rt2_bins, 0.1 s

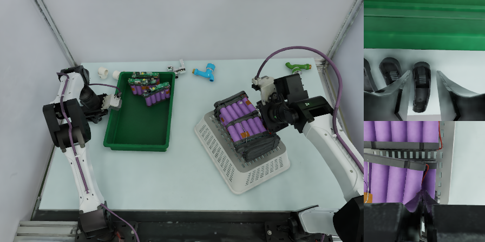R 290 -211 202, 50 26 -83, 47 -88 1, 0. L 453 416 22, -2 -24 -97, -100 0 2, 36. Camera -177 4 963, 54 6 -84, 2 -100 -6

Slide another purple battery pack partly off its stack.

0 127 130 128 128 128 129 255 127 127 137 127 128 128 149
